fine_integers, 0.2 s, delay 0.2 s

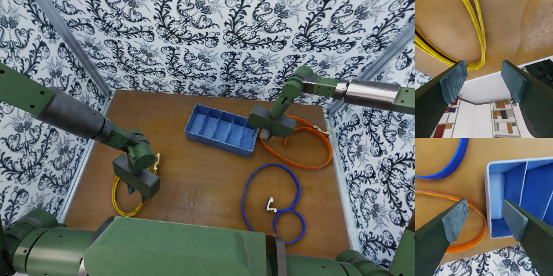R 446 -214 117, -2 7 -100, 31 95 6, 50. L 166 227 115, -37 16 -92, -44 -90 1, 51. Camera 65 -34 829, 44 4 -90, 10 -99 0
44629,-21439,11712,-4820,-30697,-1004,5032,16640,22660,11545,-29221,6767,6153,5068

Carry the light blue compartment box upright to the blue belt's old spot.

46501,-20587,11389,-3686,-30773,-1140,4968,16516,22837,11457,-29202,6701,6174,4947
